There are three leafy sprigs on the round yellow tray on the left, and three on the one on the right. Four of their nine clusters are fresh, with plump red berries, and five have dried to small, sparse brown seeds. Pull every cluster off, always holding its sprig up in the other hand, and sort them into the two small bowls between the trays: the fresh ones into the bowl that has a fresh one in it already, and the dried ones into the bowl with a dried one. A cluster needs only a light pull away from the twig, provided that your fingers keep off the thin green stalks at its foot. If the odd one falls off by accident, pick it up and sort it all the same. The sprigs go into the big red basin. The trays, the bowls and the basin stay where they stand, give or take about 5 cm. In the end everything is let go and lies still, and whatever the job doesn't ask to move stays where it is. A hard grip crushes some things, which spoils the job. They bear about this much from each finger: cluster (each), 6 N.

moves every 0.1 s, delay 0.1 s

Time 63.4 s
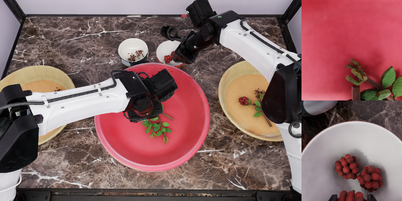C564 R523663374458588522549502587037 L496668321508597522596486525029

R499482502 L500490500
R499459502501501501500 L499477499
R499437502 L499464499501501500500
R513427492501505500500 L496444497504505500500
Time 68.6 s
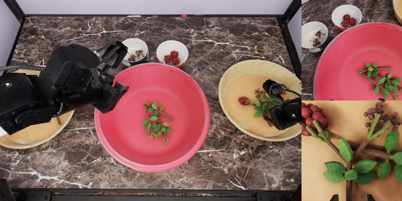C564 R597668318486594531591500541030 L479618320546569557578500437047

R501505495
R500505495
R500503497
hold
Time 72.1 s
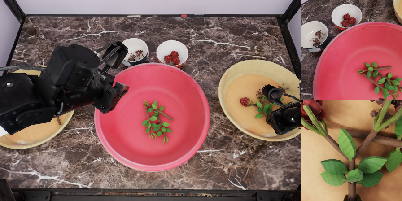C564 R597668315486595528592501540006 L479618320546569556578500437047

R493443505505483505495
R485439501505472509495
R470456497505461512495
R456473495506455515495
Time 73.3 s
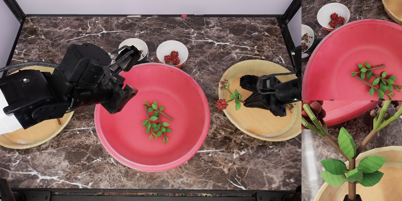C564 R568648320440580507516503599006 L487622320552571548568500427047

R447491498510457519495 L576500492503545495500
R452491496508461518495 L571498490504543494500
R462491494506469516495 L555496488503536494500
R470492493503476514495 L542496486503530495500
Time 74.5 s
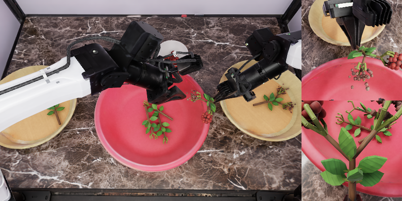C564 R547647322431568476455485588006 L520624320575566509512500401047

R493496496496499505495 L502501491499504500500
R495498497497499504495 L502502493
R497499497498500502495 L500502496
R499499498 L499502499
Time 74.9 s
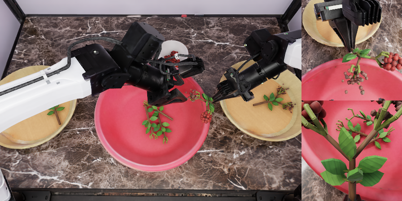C564 R546646321428564473454485588006 L520624317575566506508499400047

hold
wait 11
L504506500
L510511500
L517517501
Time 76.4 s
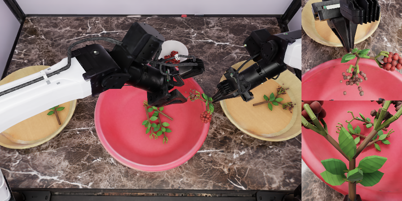C564 R545646321427563473454485588006 L521625317575566505508499400047

L524522502
L524517502
L522507504502498497500
L517493506503497496500
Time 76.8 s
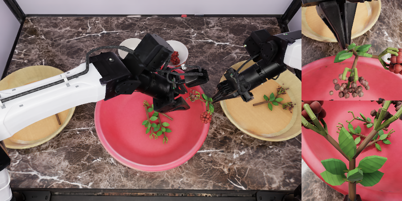C564 R545646321427563473455486588006 L524636316572570501506496400047

L514485507504497495500
L512484506504498495500
L511484506504498495500
L510486505503498495500
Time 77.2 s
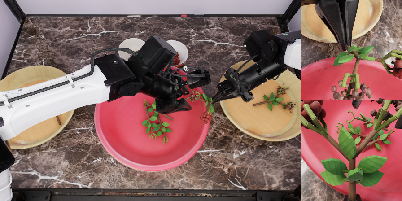C564 R545646321427563473454486588006 L525635316572569502507496400047

L510486505503498496500
L509487504503499496500
L507490503502499497500
L503496502501499499481
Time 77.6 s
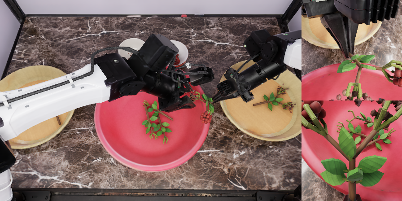C564 R545646321428564473454486588006 L528632317575566505508499400047

L500501501500499500481
L499502500500500500487
L499502499
hold
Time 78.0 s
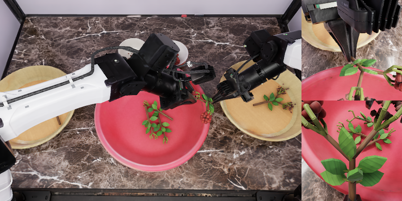C564 R545646321428564473454486588006 L528631318575566506509499400030

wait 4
L499502499
hold
hold
hold
R499498501 L499495499
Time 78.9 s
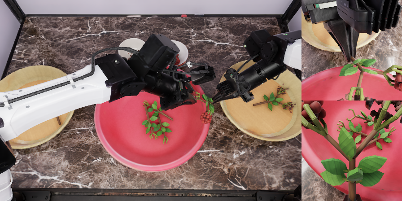C564 R546646321428564473454486588006 L528632318575566506509499400030

R499498501 L498491499
R499498501 L497486500
R499498501 L495480500
R499498500 L491474501
L486469501
L475466502499500500500
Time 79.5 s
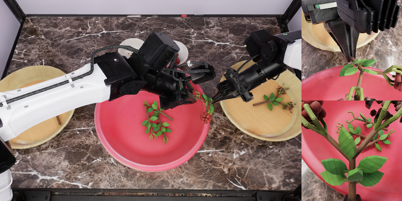C564 R545646321427563473455485588006 L528631317575566506509499400030

R501502501 L464463503500499500500
R502502501498502498495 L453469524497487499500
R503503502494505497495 L446479544495474499500
R503503502487511495495 L447495560492463500500
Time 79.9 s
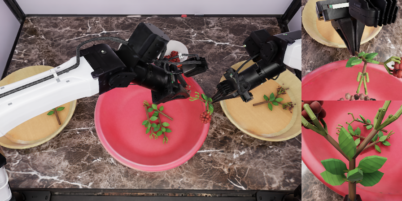C564 R545645320427563473455486588006 L518624323575565509516496401030

R503503501481517493495 L453510570489456500500
R503504501475522492495 L456515575489452500500
R503504501470526491495 L456515578489449499500
R504505500470526491495 L456520580488448500500
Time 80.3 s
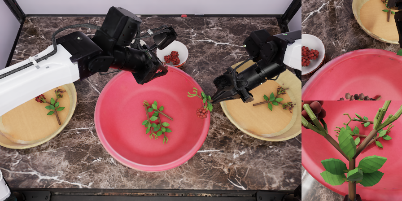C564 R545645320427562472466502594006 L506627340568567529549488414030

R504504501471526492495 L455525583487447500500
R503503501476522494495 L454520584488447500500
R502501501480518495495 L451516581489447500500
R501500501485514497495 L454518573490451500500
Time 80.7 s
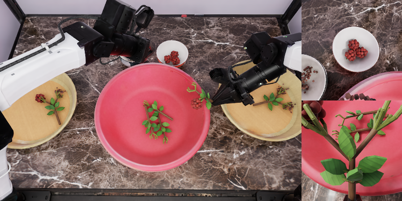C564 R546647320427562473490530595006 L495636367548572550585477452030

R501499501488512498495 L457524566490455500500
R501499501492509500495 L464536547490465502500
R501498501495506501495 L471544531490474504500
R501498502497504501495 L477545514491484506500
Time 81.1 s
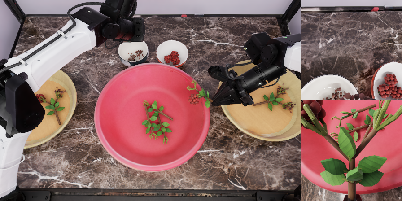C564 R546647320427562473498538592006 L488642385532574559595473482030

R500498502498503502495 L483540509493489505500
R500498502499502502495 L488533507496493505500
R500498502499502502495 L489531509497494504500
R500498502 L489528507497495505500
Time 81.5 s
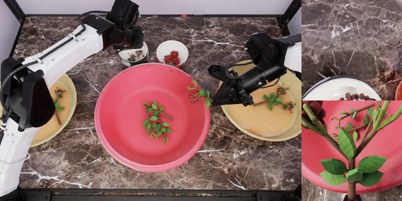C564 R546647320427562473500540592006 L486656386526580555596475492030

R500498501 L488525505497496505500
L489514504498496504500
L490503505500496503500
L491499505501496503500
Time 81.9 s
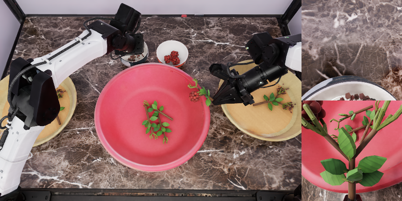C564 R546647321425561474501540592006 L485663386524582552597477493030

L491500505500496503500
L491499505500496503500
L491499505501496503500
L491500503500497503500
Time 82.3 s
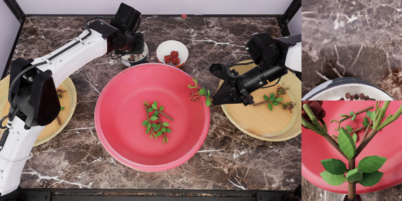C564 R546647320425561474501540591006 L485663387523582552597476493030

L491501501499497503500
L493501500499498502500
L496501499
L499501498
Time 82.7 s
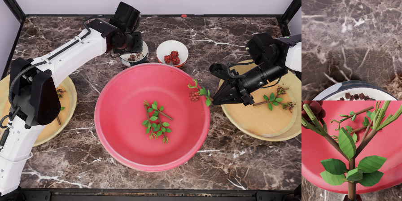C564 R546647320425561474501540591006 L483663388520582553598479496030

L501501498
L501501498
L501501498
L501501499500501500509
L501501499500501500509
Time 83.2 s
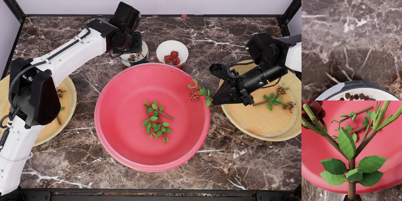C564 R546647320425561474501540591006 L483663388520582553598479497031

L500494498500501500506
L499486496
L502466491501505500500
L505445485503510500500
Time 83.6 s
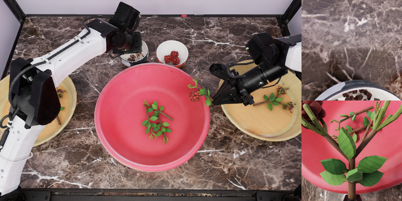C564 R546647320425561474501540591006 L482664387519583552598479497038

L515423473508519499500
L526404461512528498500
L539409443515534497500
L550426429516537497500
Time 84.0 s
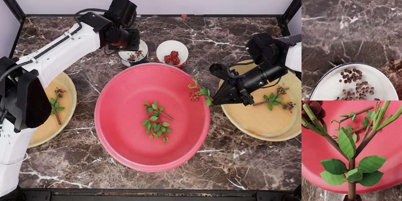C564 R546647320425561474501540591006 L484647379525581552597482481038

L555451420515538498500
L557465421515537498500
L555466426516536496506
L553462428517535495506
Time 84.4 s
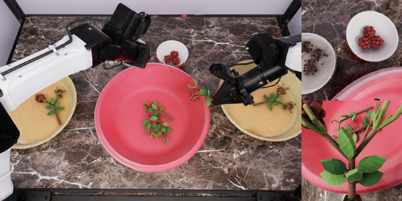C564 R546647320425561474501540591006 L495640356539579547587486452038

L551457429517534493506
L550455430517533493500
L546459434515531493500
L541464439514529493500
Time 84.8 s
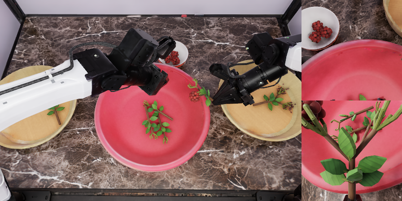C564 R546647320425561474501540591006 L510634331555574540565493424044

L531470453511523494500
L524474464509518494500
L519474472508514494500
L518474474507513494500
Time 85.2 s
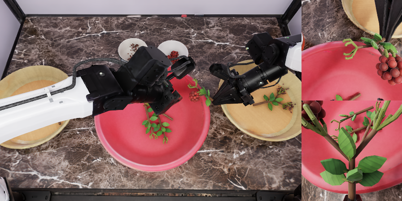C564 R546647320425561474501540591006 L517631320561572534551498414044

L514475479506511494500
L511476484505509494500
L508476490504506493500
L507476492504505493500
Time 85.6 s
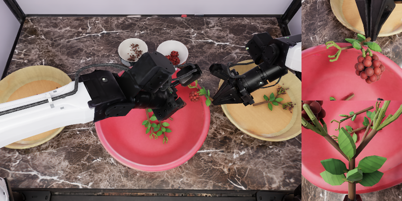C564 R546647320425561474501540591006 L519631316562571532546499411044

L507477492503505493500
L507477493503505493500
L507480493503504494500
L506486494502503496500
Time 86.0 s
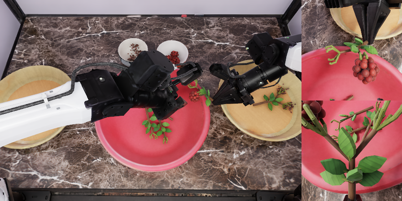C564 R546647320425561474501540591006 L520626315566568532544499410044

L504495497
L501502499
L500504502
L499504502
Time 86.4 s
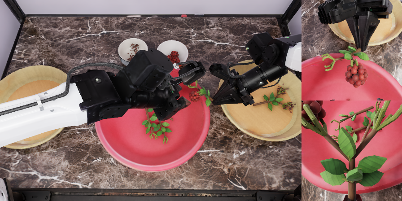C564 R546647320425561474501540591006 L521624314568566531542499409044

L499504502
L499504502
L499504502
L499504502
L499503502
L499504502
L499504502
L499503502
L500503502
L500503501
L500503501
L500503501
L500503501
L500503500
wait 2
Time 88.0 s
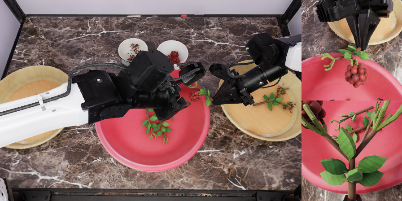C564 R546647320425561474501540591006 L521625314568566531542499409044

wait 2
L504502501498498499500
L508505502496496498500
L515510504494495497500
L521512506494493496500
L525509507496495495500
